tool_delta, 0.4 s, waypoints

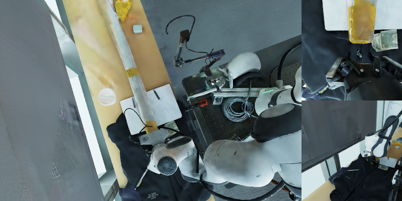R 37 1050 -71, -6 98 17, 95 0 32, 72. Camera 1076, 0 99 16, 100 0 0

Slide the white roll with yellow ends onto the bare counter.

R501502493500499500517
